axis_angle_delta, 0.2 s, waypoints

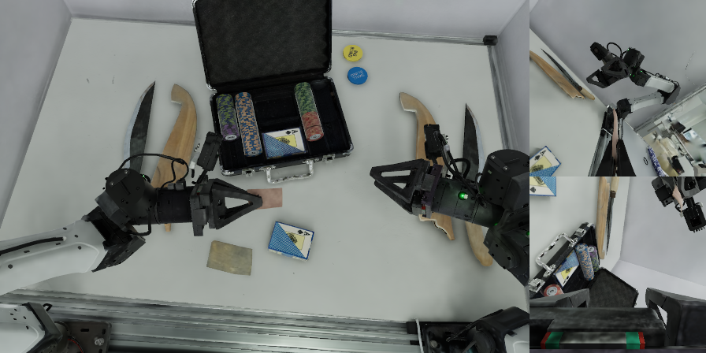R 253 -188 222, 40 86 -30, -7 36 93, 58. L 203 25 248, 4 -100 4, -66 0 75, 4. Camera -5 7 851, 38 0 -92, 1 -100 0

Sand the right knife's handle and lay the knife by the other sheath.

right position: 1.3 -7.4 -4.3; rotation: -0.86 0.32 -0.39 24.5; gripper: 5.9
left position: -0.8 -0.6 1.0; rotation: 0.06 -0.99 0.16 30.7; gripper: 0.0
